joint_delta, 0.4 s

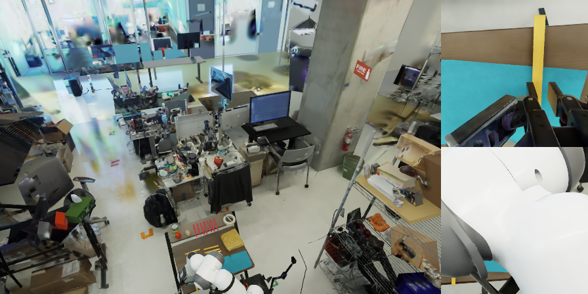R joints 48 44 -18 -121 36 161 1, 485 240 38, 0 0 -100, 0 100 0, 20. Camera -528 370 2040, 77 -27 -57, -33 -95 0

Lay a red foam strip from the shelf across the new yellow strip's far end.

R502469437537454450504501
